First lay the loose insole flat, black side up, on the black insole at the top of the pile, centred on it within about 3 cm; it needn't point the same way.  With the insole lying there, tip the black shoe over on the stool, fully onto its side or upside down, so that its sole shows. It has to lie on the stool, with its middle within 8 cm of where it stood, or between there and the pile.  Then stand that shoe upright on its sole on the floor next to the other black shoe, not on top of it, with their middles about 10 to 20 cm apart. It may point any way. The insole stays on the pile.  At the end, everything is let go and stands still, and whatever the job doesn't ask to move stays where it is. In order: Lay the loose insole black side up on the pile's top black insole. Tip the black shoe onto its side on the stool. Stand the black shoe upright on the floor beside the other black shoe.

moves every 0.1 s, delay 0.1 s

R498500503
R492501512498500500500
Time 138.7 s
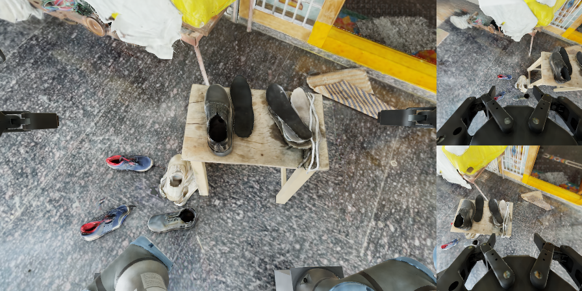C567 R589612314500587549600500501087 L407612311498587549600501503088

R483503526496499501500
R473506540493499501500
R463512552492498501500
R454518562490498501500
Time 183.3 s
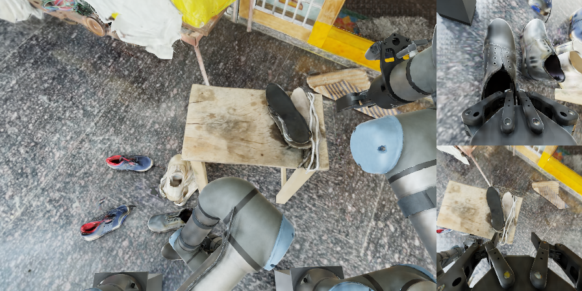C567 R584640337495596529598500518077 L479809265457588521487470594007

L499503499
L499503499
L500503500
L499504499
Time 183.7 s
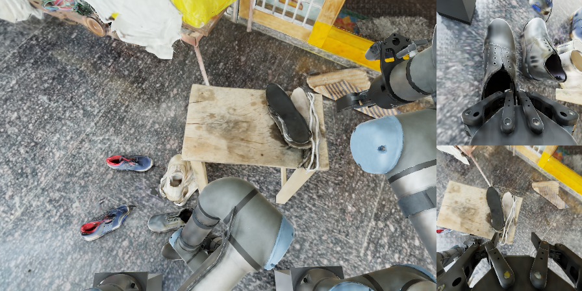C567 R584640337495596529598500518077 L479810265457587521487470594007

L499504500
L499504499
L500503500
L499503499
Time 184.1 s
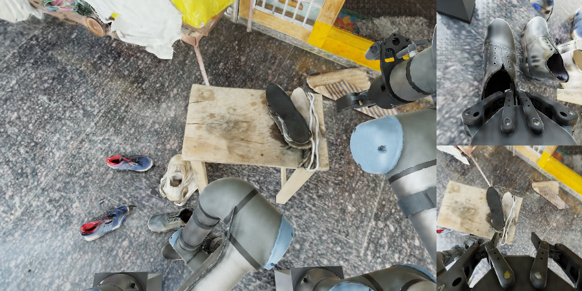C567 R584640337495596529598500518077 L479811265457588521487470594007

L499503499
L499503499
L500500500
L500500500
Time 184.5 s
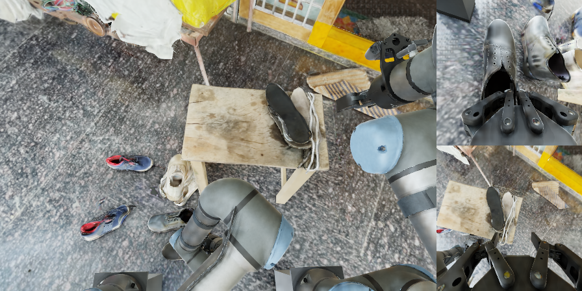C567 R584640337495596529598500518077 L478812265457587521487470595007

L500499500
L500499499
L500498498
L500498499
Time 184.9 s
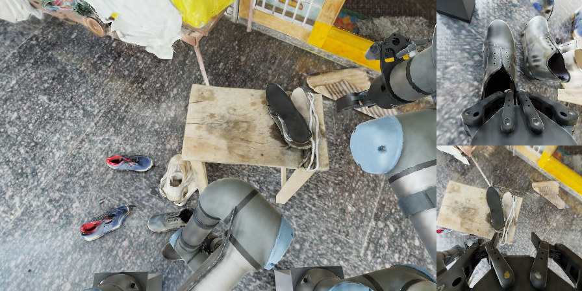C567 R584640337495596529598500518077 L479811265456587521487470595007

hold
hold
L499500499500500500521
L499500499500500500521
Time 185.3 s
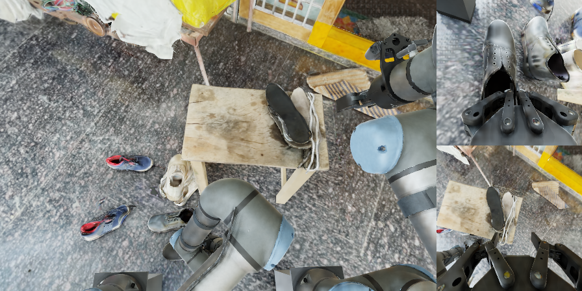C567 R584640337495596529598500518077 L479811264457587521487470594007

L499500499500500500521
L499500499500500500511
hold
hold
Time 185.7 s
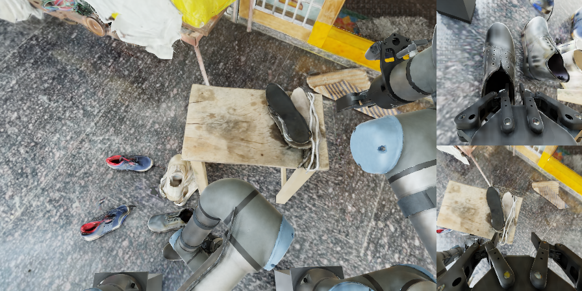C567 R584640337495596529598500518077 L479811264457587522487470594028

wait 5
L506489497
L511478495
L519463492
L521458491
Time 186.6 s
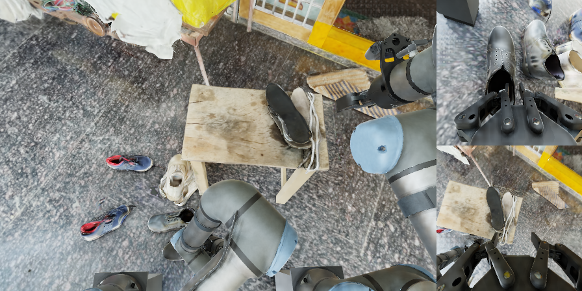C567 R584640337495596529598500518077 L481806263456587521487470595028

L512452496
L500450502
L489452507
L487456508
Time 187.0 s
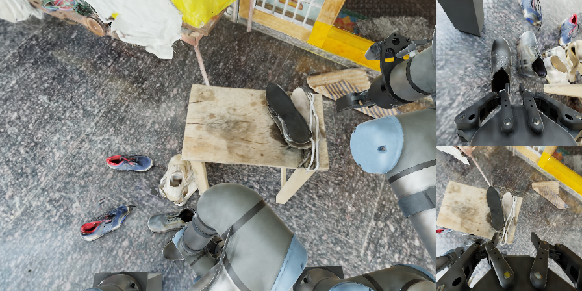C567 R584640337495596529598500518077 L483789262457587521487470595028

L491474506
L497488503
hold
hold
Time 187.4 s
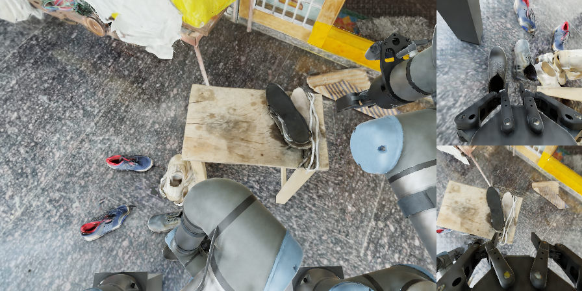C567 R584640337495596529598500518077 L480780263457587521487470595028

hold
hold
hold
hold
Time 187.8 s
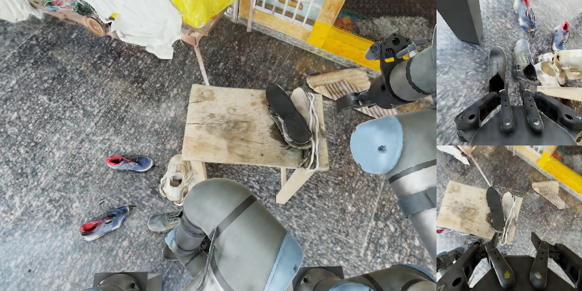C567 R584640337495596529598500518077 L480780263457587522487470594028

hold
hold
hold
hold
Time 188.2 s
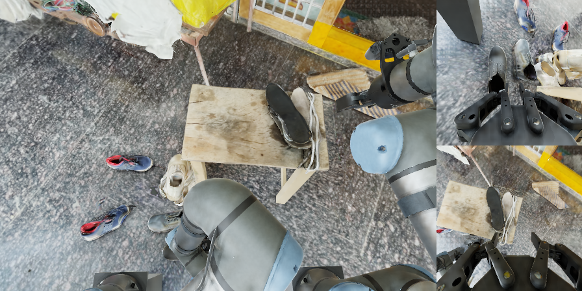C567 R584640337495596529598500518077 L481780263457587522487470594028

hold
hold
hold
hold
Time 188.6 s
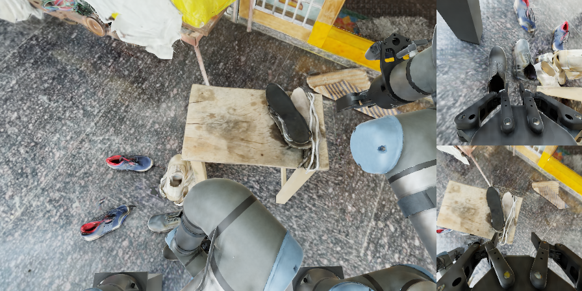C567 R584640337495596529598500518077 L481780263457587522487470594028

done
